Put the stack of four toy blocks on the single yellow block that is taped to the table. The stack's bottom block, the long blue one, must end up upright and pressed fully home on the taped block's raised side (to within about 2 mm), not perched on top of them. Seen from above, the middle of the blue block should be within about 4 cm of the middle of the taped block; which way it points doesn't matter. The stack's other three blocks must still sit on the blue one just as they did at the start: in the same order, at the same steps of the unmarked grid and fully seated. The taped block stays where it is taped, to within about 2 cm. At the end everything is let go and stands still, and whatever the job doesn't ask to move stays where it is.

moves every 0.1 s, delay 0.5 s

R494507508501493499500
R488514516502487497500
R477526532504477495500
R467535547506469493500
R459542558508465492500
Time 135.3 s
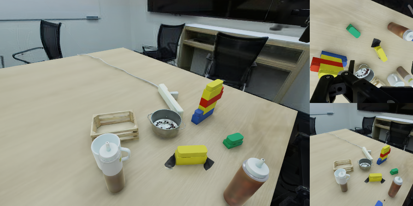C534 R593514337475595482460473413088e701433274

R455546564509463491500
R454548566510462491500
R454548567510461492500
R455549565511461494500
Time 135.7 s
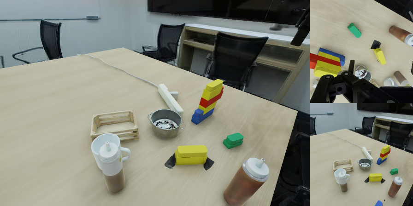C534 R590519341479596481475476406088e694429281

R456549564511461495500
R462546557511461496500
R466542549511461497500
R475533537510467499500
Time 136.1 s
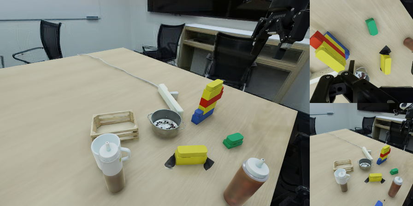C534 R578532356491598484510485402088e671424295

R482525527509472499500
R489513517506482500500
R493503511504489500500
R495497507503494500500
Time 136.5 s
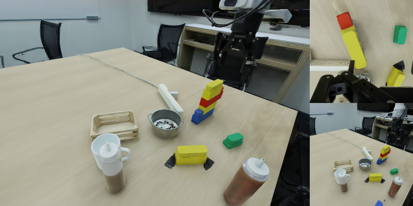C534 R567547371499600493546494411088e648425304

R496495506502496500500
R496496506502497500500
R497496505502497500500
R497497504
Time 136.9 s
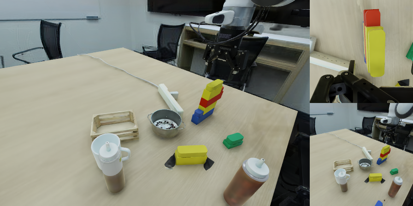C534 R564555376500600498563498422088e639428307

R498498502
hold
hold
hold
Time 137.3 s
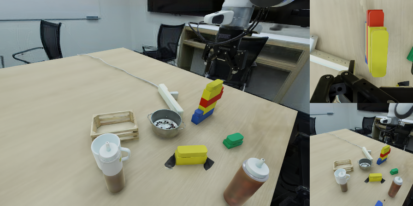C534 R564554377500600499565499424088e639428308

hold
R501512501
R502523501
R502536501
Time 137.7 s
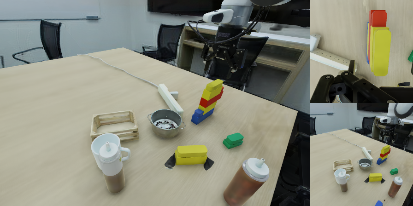C534 R563553378501600500566500425088e638429308

R503545499
R503545498
R502541497498501502500
R502531497498502502500
R502523497498502502500
R502513497498502502460
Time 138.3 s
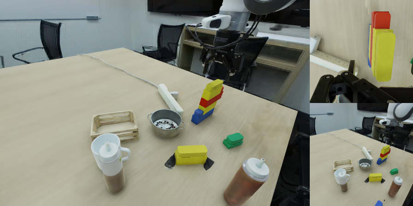C534 R563560379501600502567500425088e635430309

R501506497498502502460
R501502497498502503460
R501500497498502503460
R501501496498502502460
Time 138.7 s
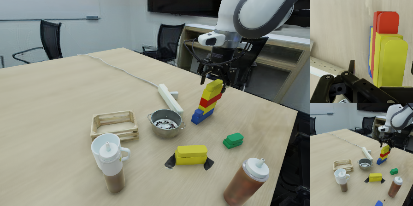C534 R563571379502600502567500426088e629434311

R501501496497502502460
R502501496498501502460
R502500497498501501465
R502500497499500501469
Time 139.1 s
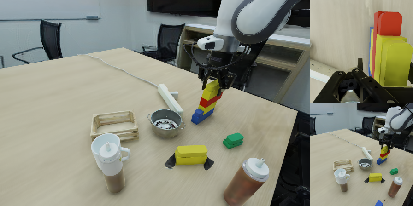C534 R563572379502600502567500426056e628434312

R502500497500500500469
R502500497500500500469
R502500497
R502500498
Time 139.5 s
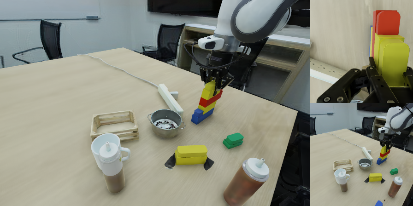C534 R563572379500600500566500425032e628434312

R502500498
hold
hold
hold
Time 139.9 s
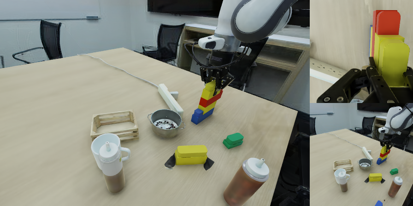C534 R563572379500600500566500425032e628434312

hold
hold
hold
R499490498
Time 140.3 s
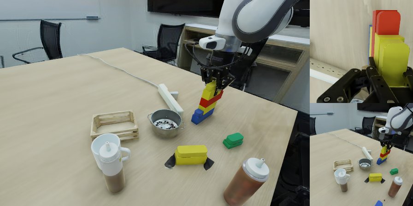C534 R563572378500600500566500425032e629434312

R498479497
R495459491500504499490
R492440486500507499490
R486430472500513499490
R480427462500517500490
R474442448501519499490
R471459439501520499490
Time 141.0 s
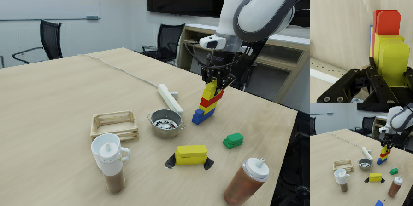C534 R563571377500600500566500424032e631433311

R470478433501520498490
R469490432501521498490
R469495433501521497490
R468496435501521497490
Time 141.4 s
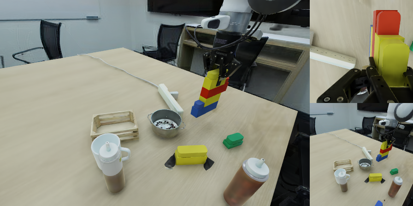C534 R557552367498600499555500416032e639428305

R469499440502521498490
R469503444502522498490
R473511458502519498490
R475519470502516498490
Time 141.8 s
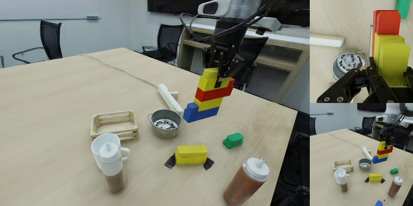C534 R547548344498600498537499407032e643426300

R479522487503511499490
R481522498503507500490
R484514505502504500490
R486506506502503500490
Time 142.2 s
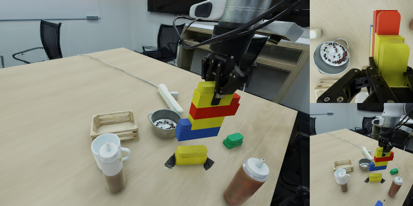C534 R540549323499600498518498402032e640426297

R486500506502502500490
R486497506502502501490
R486496506
R487496506
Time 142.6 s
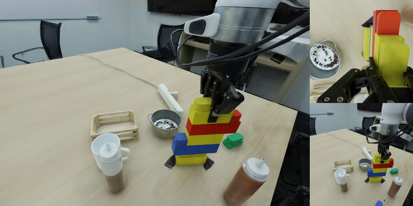C534 R538556318500600498511498401032e637428296

R488498505
R492500504
R496501503
R500502502
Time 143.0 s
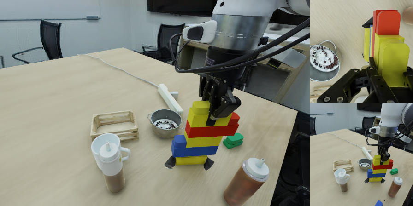C534 R537557318500600499511499401032e635428296

R501500500
R502499499
R502498499
R502498499
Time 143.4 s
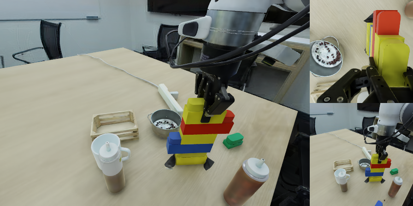C534 R534556320499600500509500400032e634429296

R503498500
R503498500
R503498499
R503498499
